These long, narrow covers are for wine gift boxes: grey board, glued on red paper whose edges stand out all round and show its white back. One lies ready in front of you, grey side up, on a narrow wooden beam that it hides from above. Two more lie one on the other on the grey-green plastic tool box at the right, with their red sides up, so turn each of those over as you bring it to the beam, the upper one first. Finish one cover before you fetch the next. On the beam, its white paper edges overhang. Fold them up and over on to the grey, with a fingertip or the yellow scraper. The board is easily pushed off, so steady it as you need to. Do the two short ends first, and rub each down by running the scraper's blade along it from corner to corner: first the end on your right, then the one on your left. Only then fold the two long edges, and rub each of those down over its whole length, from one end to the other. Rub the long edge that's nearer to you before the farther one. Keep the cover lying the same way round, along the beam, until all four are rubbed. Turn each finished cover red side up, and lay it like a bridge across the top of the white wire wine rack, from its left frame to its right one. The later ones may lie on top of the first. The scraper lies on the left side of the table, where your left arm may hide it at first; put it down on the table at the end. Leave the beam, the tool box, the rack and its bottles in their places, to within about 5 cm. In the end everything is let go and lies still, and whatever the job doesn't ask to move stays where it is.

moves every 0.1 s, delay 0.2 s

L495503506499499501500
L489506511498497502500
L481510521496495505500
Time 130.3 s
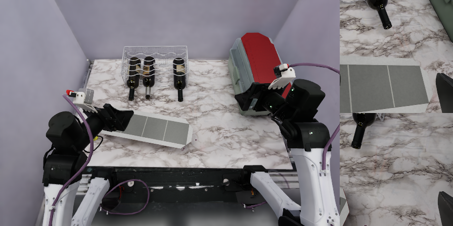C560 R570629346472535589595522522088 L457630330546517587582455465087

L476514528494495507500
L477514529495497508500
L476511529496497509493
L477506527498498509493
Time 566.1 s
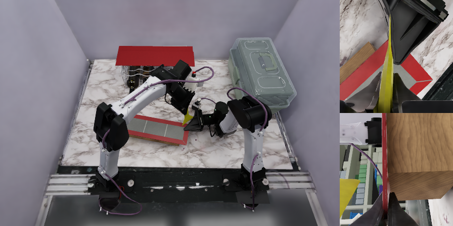C560 R516693340400502492502600500003 L518673351552585502559466427007

L489533503499499507494
L485533505499499508494
L470533508498495509494
L456533510499490510494
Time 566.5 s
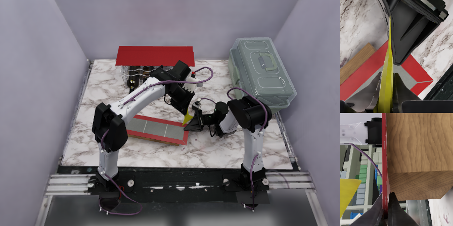C560 R516693340400502492502600500003 L518673351554584503559465427007

L455532509499490510494
L445531511499486513494
L444519514500484510494
L450512511503486509494
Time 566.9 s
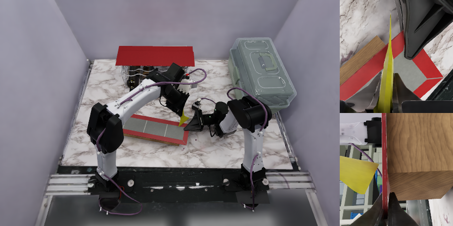C560 R516693340400502492502600500003 L511678351553585502563462432007

L441512512503483511494
L438512513503482511494
L446512511503484511494
L442512511502483511494
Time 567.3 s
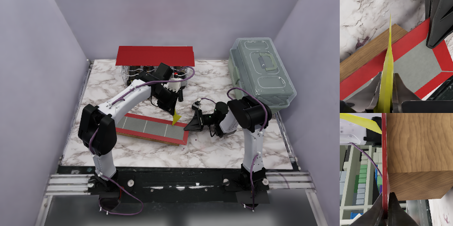C560 R516693340400502492502600500003 L501678354552585509571462441007

L440512510502483511494
L446512508502485511494
L440512508502483511494
L439512507502483511494
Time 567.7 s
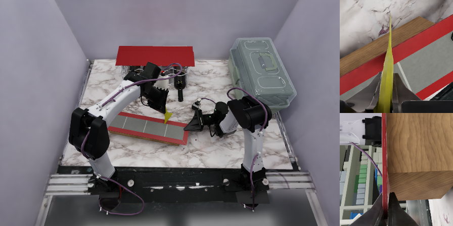C560 R516693340400502492502600500003 L489678357549585516579463452007

L445512505502485511494
L441512506501489511494
R500501499 L440512507501494511494
L448512504501498510494
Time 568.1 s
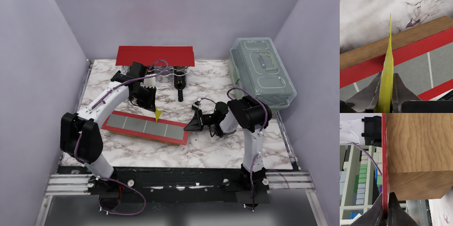C560 R516693340400502492502600500003 L478678359546586523586464463007

R500501499 L444512502501500510494
L443512500500502510494
L447512499500502511494
L443512499500502511494
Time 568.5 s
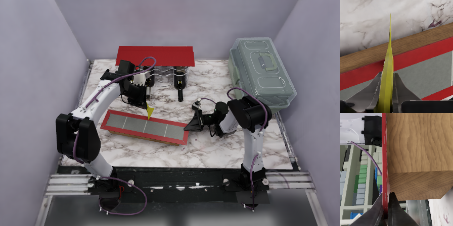C560 R516693340400502492502600500003 L468678363545586525587464466007

L441511500500503512494
L447511500500503512494
L443511502499503512494
L445512502499504510494
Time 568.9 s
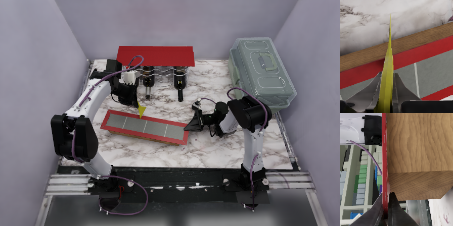C560 R516693340400502492502600500003 L455678364544586526588465467007

L452512502498504510494
L448512502498503509494
L445512502498504509494
L451512501499504509494
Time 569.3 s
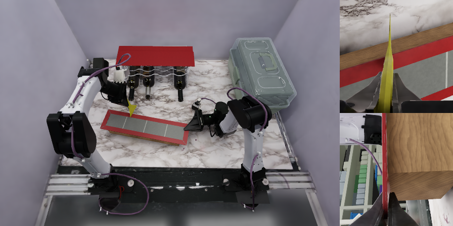C560 R516693340400502492502600500003 L445678366544586526588465466007

L446512501499503509494
L446511501499504509494
L451512501498504510494
L447512501498504509494
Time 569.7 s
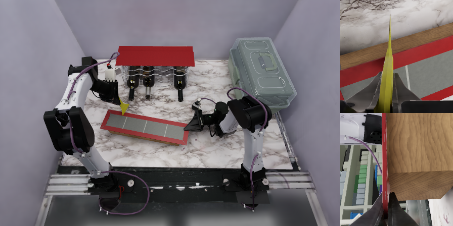C560 R516693340400502492502600500003 L434678368544586526587465466007

L445512500498505509494
L451512500498504509494
L456512498498504509494
L463512496498504509494
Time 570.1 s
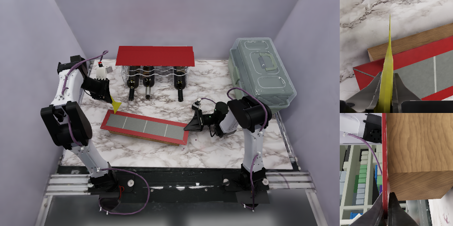C560 R516693340400502492502600500003 L423678371545586526587465467007

L467512496498505509494
L467512497498503509494
L471511496498503508494
L475510496499503507494
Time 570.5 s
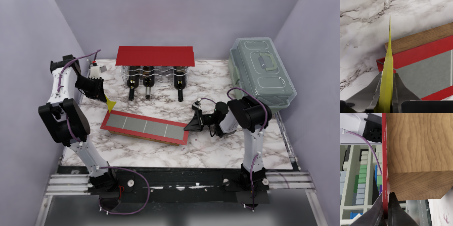C560 R516693340400502492502600500003 L418678372545586526587465465007

L482499497500503505494
L487488498500502502494
L486483497500501503494
L488480494500501503494
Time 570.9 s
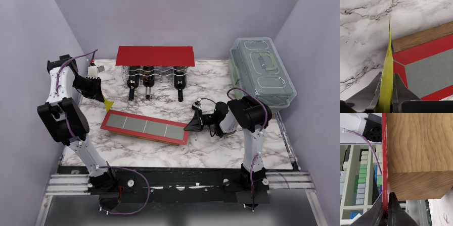C560 R516693340400502492502600500003 L416677373544586526587467464007

L482477485501501506494
L474473479502501509494
L460468472505501514494
L449461467509501519494
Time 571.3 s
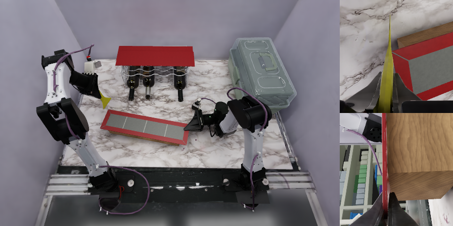C560 R516693340400502492502600500003 L413672373542586528588469463007

L452462468510502519494
L461464472510503518494
L472473478507504515494
L479481483505504512494
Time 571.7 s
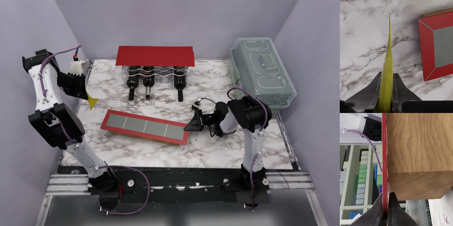C560 R516693340400502492502600500003 L400663366531588535591483463007

L481485485503503511494
L483485486503502510494
L484484486503501509494
L485482486504501509494
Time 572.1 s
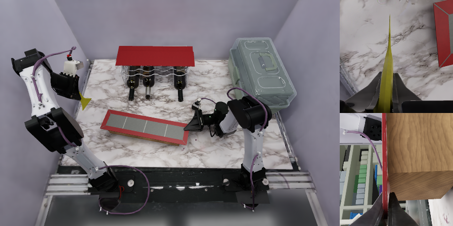C560 R516693340400502492502600500003 L396662364527589537591489461007

L485482486504501509494
L485482486504501509494
L487483488503501509494
L490485489503500508494
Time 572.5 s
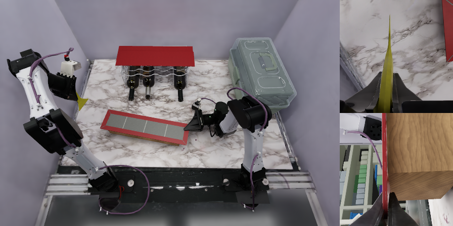C560 R516693340400502492502600500003 L393660363524589539591492460007

L492486490502500507494
L493487490502500506494
L493488490502500506494
L493488490502500506494
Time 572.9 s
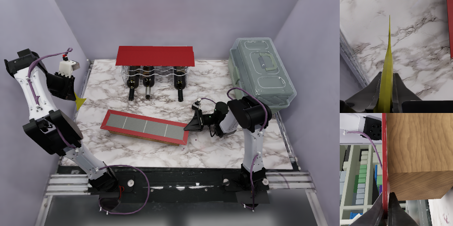C560 R516693340400502492502600500003 L392659363523589539591494460007

L494489491502500505494
L496493494501500503494
L499500497
L499504500
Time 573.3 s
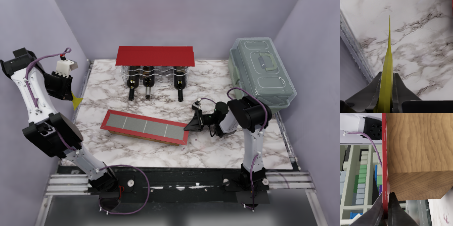C560 R516693340400502492502600500003 L391655360518589542592500460007

L500505501
L500505501
L500504501
L500504501
L500504502
L500504501
L500504501
L500504501
L500503501
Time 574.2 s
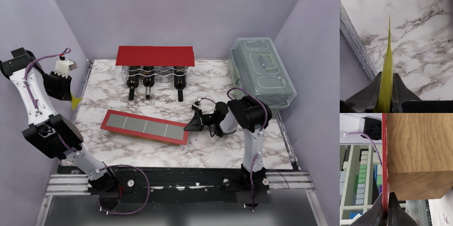C560 R516693340400502492502600500003 L390655360518589542591501460007

L500502501
hold
hold
hold
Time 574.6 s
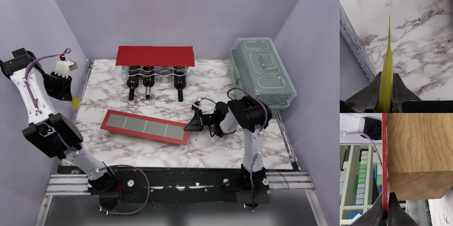C560 R516693340400502492502600500003 L390656360518589541591500460007

hold
R500495499
R501489500
R501473500500500501497
R501458501500500503497
R500448501501500504497
R500443503504499506497
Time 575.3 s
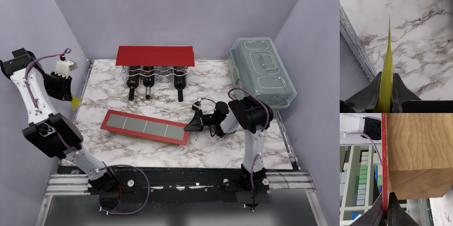C560 R516691339400503492504600498003 L390656360518589541591500460007

R500454503505499505497
R499465503507499505497
R499473503508499505497
R500475503509499505497
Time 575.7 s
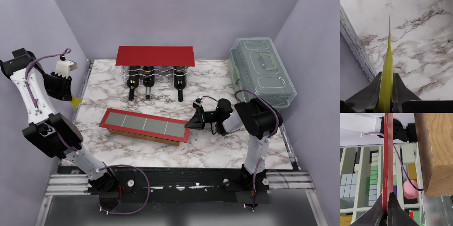C560 R516683339400502492503600493003 L390656360518589541591500460007

R500475503510499505497
R500475503511499505497
R499476503512499505497
R500479503513499505497
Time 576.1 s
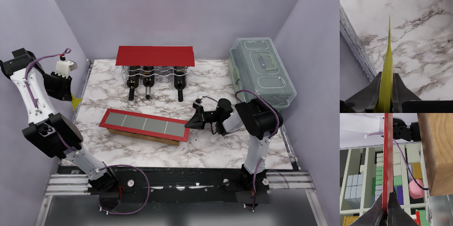C560 R516682339400502492503599489003 L390656360518589541591500460007

R500484503511499504497
R499491502508500503497
R500496502504501501497
R500499502
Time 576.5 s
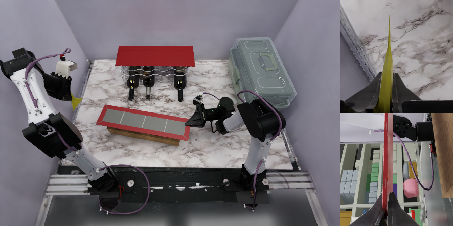C560 R516677339400499491499600498003 L390656360518589541591500460007

hold
R500501502
R500502502
R500502502
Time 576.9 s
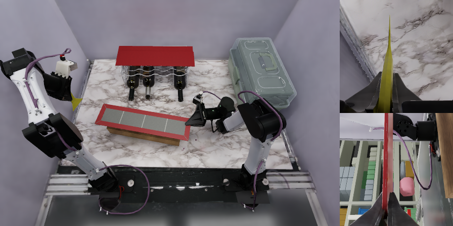C560 R516676339400498490498600501003 L390656360518589541591500460007

R500502502
R500502502
R499501502
R499501501
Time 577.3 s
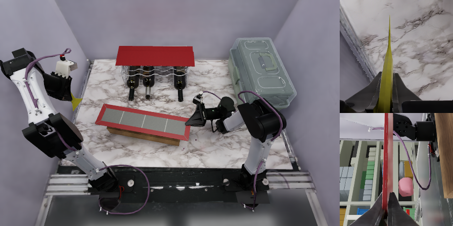C560 R516677339400499490499600501003 L390656360518589541591500460007

hold
hold
hold
hold
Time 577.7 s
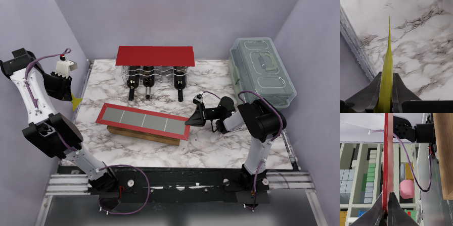C560 R516677340400499492499600500003 L390656360519589541591500460007

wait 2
R502494502504501500497
R504489506507503499497
R509478513513507498497
R512470520518510497497
R514468526521513496497
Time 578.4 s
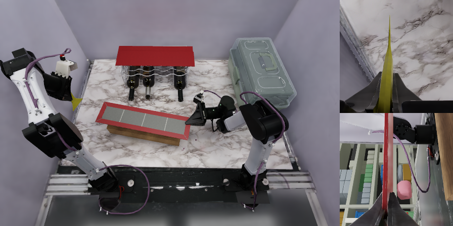C560 R517674340400499493499600506003 L390656360519589541591500460007

R514469529521514496497
R514473529520514495497
R514476528518513495497
R514474528519513494497
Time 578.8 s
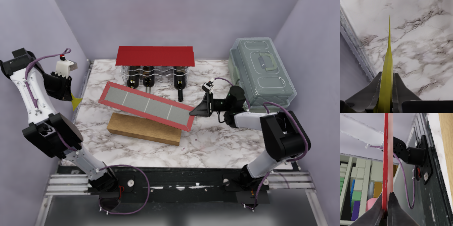C560 R521660347400501507503595531003 L390656360519589541591500460007

R514471528520513495497
R514468528522513495497
R514467528523513495497
R512472524519511496497
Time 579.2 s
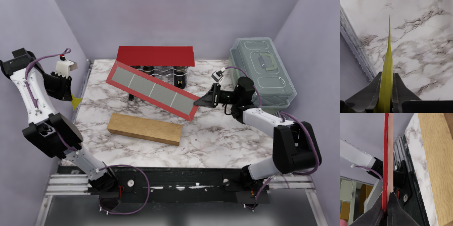C560 R526651355402502522513587548003 L390656360519589541591500460007

R510476520516509497497
R506486514527505493497
R503492509539502488497
R501494506556501481497
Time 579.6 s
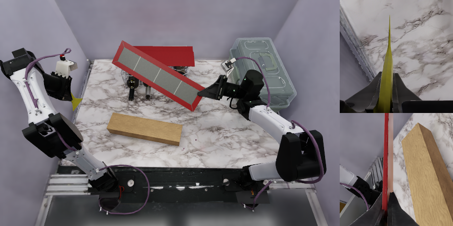C560 R529644360405502532522576561003 L390656360519589541591500460007

R500493504569500477497
R500493504577499474497
R498496503581498472497
R497502502581498471497
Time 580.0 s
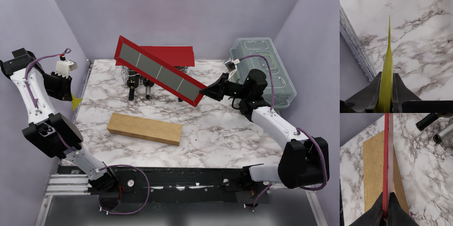C560 R531642362406501535534528590003 L390656360519589541591500460007

R497508503580498471497
R498509504579499471497
R498506505579499472497
R498502505571499475497
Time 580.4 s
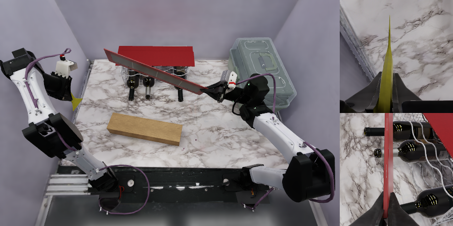C560 R530642361406501534529451582003 L390656360519589541591500460007

R497497504563499479497
R496495512547499486497
R495494519533499492497
R494496532523498495497
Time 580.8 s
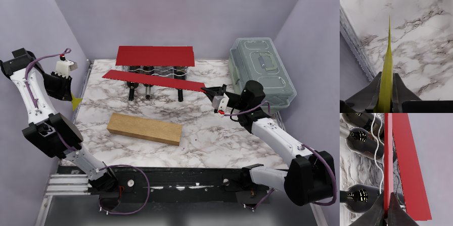C560 R531644362406504535512409540003 L390656360519589541591500460007

R494500543517498497497
R494496545515498498497
R495490546516498499497
R496488545517497499497
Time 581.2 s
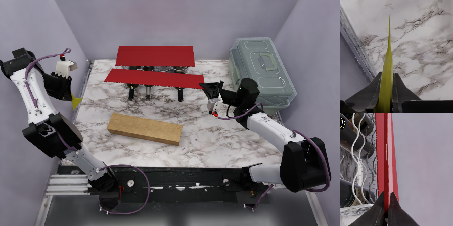C560 R529647372407504535506404527003 L390656360519589541591500460007

R495488544517496499497
R496492545516496499497
R495496544515496499497
R495496542514496499497
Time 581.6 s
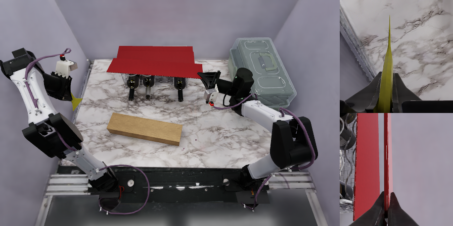C560 R529646386407502536504401516003 L390656360519589541591500460007

R496502542513496499497
R496508542512497499497
R497510535510497499497
R497518529507497499497
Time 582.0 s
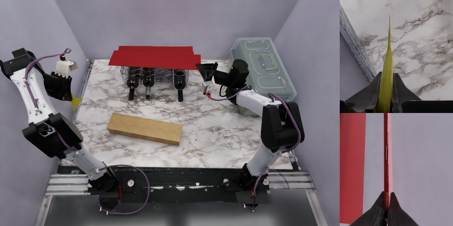C560 R528646400406500535502400506003 L390656360519589541591500460007

R498521521505497499497
R498519517505497499497
R498518515505497499497
R499515513505497500497
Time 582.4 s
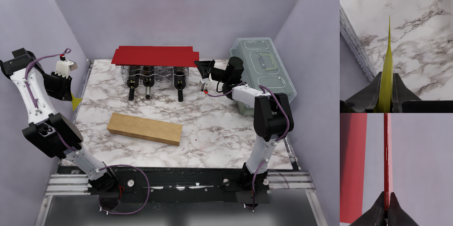C560 R528653407407501535500400504003 L390656360519589541591500460007

R499509510505497500497
R499507508505497501497
R499506507504497501497
R498506507504497501497
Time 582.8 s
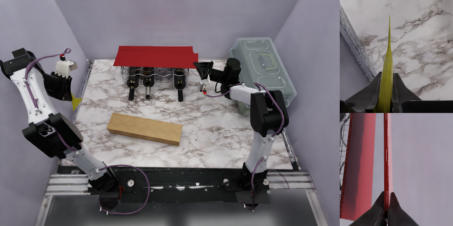C560 R528658410407502536499400504003 L390656360519589541591500460007

R498508508503497500497
R499510508503497500497
R499510508503497500497
R499509506502497501497
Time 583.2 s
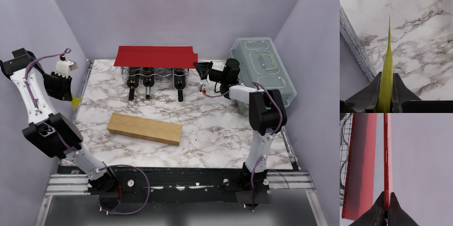C560 R528659411406502535499400502003 L390656360519589541591500460007

R499507504502497501497
R499503503503497501497
R499501502503497501497
R499501502503497501497
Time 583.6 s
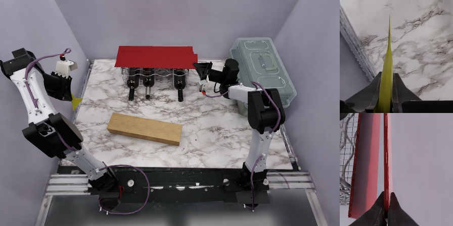C560 R528661412407502535498400503003 L390656360519589541591500460007

R499501502503497501497
R499502502502497501497
R499502501
hold
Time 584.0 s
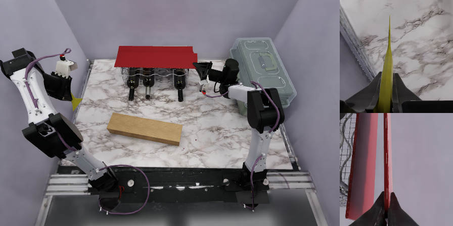C560 R528661413406501534499400500003 L390656360519589541591500460007

hold
hold
hold
hold
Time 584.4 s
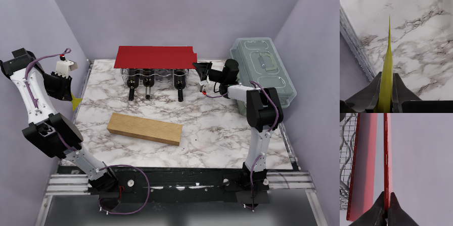C560 R528661413405500532499400499003 L390656360519589541591500460007

hold
R499505502 L501502504501502502494
R498508504499502499497 L501504507503504504494
R496517507 L502509516506507508494
